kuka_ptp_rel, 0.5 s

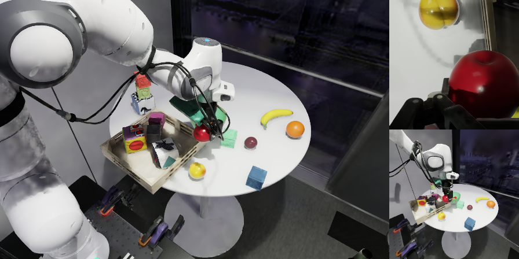R joints -10 3 1 -134 -2 138 8, 507 -81 125, 0 -2 -100, 25 97 -2, 70. Camera -33 -419 773, 58 41 -70, 58 -81 0

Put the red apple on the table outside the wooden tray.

PTP_REL {A1 -3.75, A2 5.08, A3 -2.13, A4 2.32, A5 0.43, A6 2.97, A7 -6.27}
GRIP(31.4)
